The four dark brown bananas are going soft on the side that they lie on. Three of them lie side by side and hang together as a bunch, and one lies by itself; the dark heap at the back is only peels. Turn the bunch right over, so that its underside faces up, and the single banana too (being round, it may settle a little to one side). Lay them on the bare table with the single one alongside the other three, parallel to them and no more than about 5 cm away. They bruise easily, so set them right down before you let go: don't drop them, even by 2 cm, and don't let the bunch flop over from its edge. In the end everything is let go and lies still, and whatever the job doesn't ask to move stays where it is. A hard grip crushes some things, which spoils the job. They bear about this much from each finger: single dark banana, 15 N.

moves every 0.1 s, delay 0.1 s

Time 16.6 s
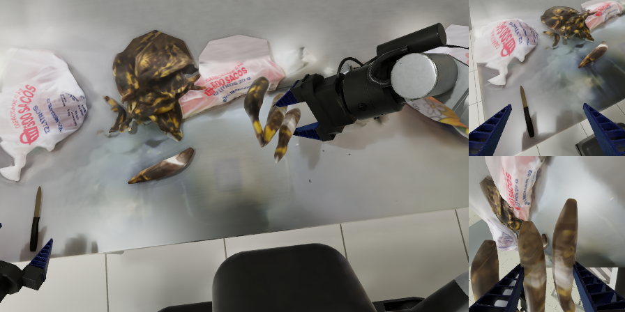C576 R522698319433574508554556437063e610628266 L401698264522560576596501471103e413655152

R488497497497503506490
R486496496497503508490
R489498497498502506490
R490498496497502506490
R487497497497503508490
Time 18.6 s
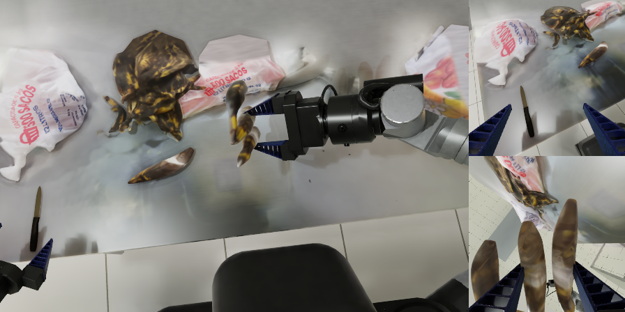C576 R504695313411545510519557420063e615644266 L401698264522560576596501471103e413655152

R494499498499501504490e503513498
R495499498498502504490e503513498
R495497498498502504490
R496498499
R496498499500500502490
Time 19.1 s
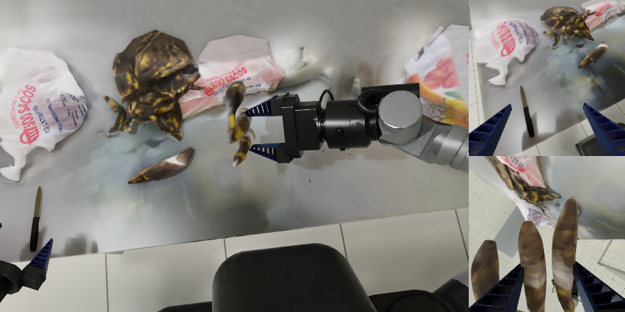C576 R502695312409540512514555418063e616649266 L401698264522560576596501471103e413655152

R495498499499501503490
R495498499499501503490
R495498498499501503490
R495498498
R497499498
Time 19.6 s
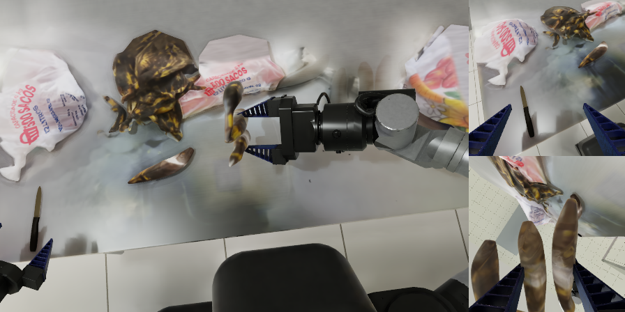C576 R500695311408536513510554417063e616651266 L401698264522560576596501471103e413655153

R499499499
hold
hold
R499498500
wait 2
L500499501e499499501
L502497503499499498500e497495503
L504494507498498495500e493490506
L506491511497497493500e489485510
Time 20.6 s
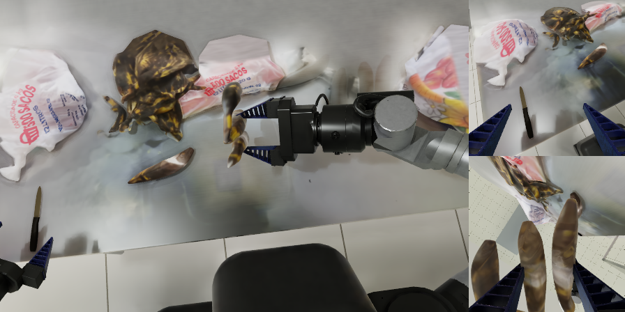C576 R500694311407536512510555417063e616651266 L402697266524561576596497473103e411652154

L508489514496496492500e487481513
L512488517495496490500e485477517
L517487521494496487500e483475522
L521487524492495485500e481474527
L527489526491495483500e481474531
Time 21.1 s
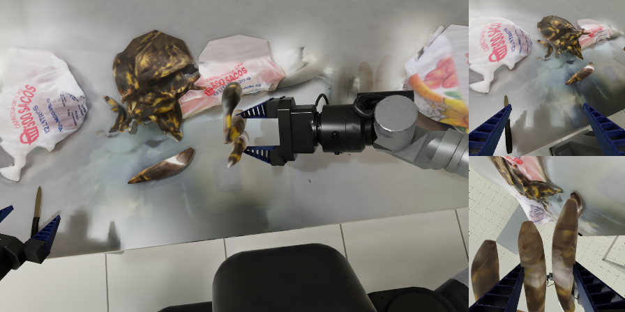C576 R500694311407536512510555417063e616651266 L408691275530561573595476481103e404643162

L533490527490495482500e482475535
L538493528488494480500e483477539
L544495528486494478500e484481543
L549497526484494477500e485485547
L554498525482493476500e488489548
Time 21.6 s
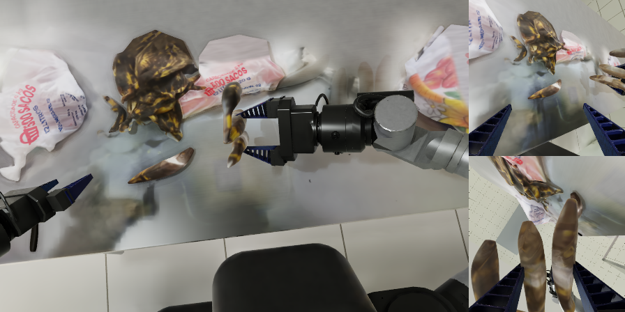C576 R500694311407536512510555417063e616651266 L430687291548561563577436503103e394632184

L557500522481493475500e490493550
L558501519480494474500e492498549
L558501515478493474500e494503548
L558501512477493475500e496508546
L557500509476494476500e498511544
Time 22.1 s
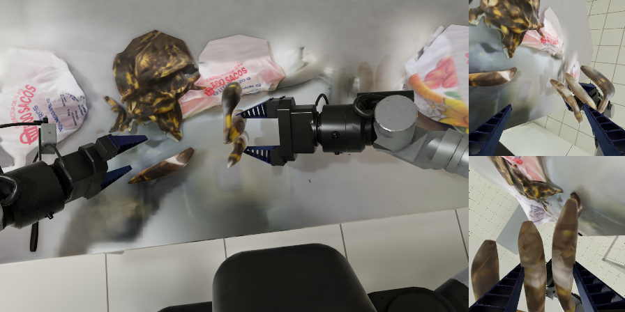C576 R500694311407536512510555417063e616651266 L458686300567554551541416536103e390631206

L553500507476495478500e500514541
L548498505477495479500e502516536
L543498503478495481500e502517531
L538497501480496483500e503517526
L532496501483497486500e503515522
